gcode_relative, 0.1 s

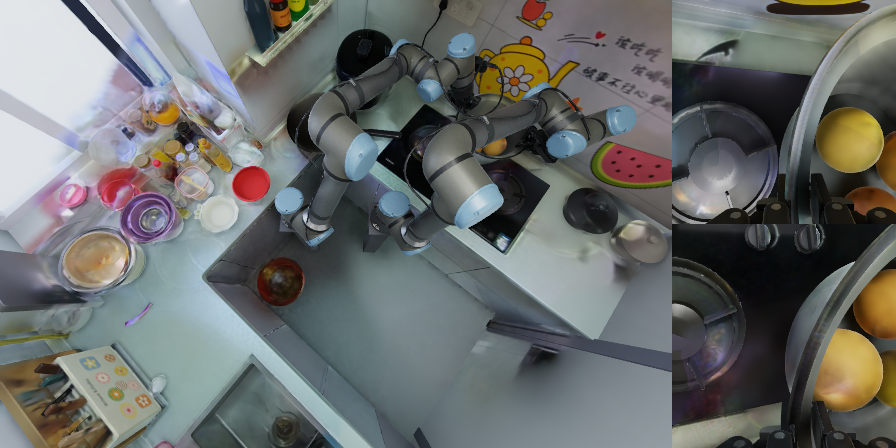R 224 -682 270, 30 20 -93, 58 74 35, 16. L 382 -477 268, 1 -44 -90, -58 -73 36, 17. Camera -344 -14 1161, 25 3 -97, 4 -100 -2

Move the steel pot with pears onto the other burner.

T1 G91 G1 X-2.9 Y-4.8 Z-1.8 A0.0 B0.0 C0.0 S0.5
T2 G91 G1 X-3.3 Y-4.9 Z-2.1 A0.0 B0.0 C0.0 S0.3
